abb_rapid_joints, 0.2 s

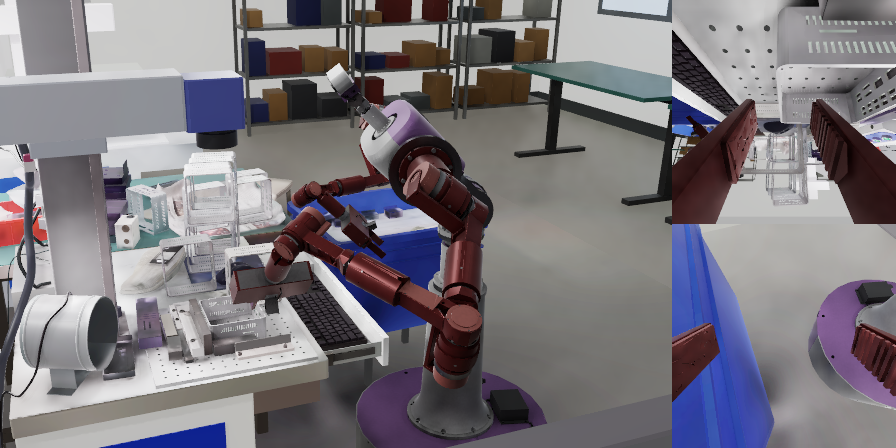R joints 151 -32 -121 -116 93 127 -124, 158 -411 -83, -73 2 -69, 7 100 -4, 92. L joints 7 25 -57 -115 -102 68 -141, 532 338 99, 18 -68 -71, 97 26 0, 36. Base. Camera 498 1871 841, -8 -94 -34, -100 8 0
T_ROB_R: MoveAbsJ [151.3,-32.4,-120.6,-116.1,92.6,126.9,-123.8], vmax, fine, tool0;
T_ROB_R: g_MoveTo 92.0;
T_ROB_L: MoveAbsJ [6.7,25.4,-56.6,-115.4,-101.8,68.0,-141.3], vmax, fine, tool0;
T_ROB_L: g_MoveTo 36.5;
Set_base [0.0,0.0,0.0];

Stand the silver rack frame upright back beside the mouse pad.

T_ROB_L: MoveAbsJ [8.8,23.9,-57.5,-115.9,-102.4,67.5,-140.5], vmax, fine, tool0;
T_ROB_L: g_MoveTo 36.7;
Set_base [0.0,0.0,0.3];
